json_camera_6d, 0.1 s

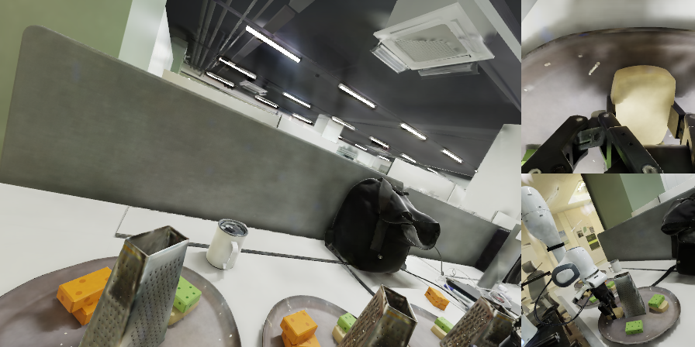R 471 473 431, -29 91 30, -85 -39 35, 50. Camera 346, 36 -92 -16
{"arm": {"position": [0.471, 0.473, 0.431], "rotation": [-0.439, 0.153, -0.885, -0.849, -0.394, 0.353], "gripper": 0.050}}

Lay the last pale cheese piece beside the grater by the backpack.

{"arm": {"position": [0.470, 0.473, 0.426], "rotation": [-0.436, 0.149, -0.887, -0.849, -0.394, 0.351], "gripper": 0.010}}
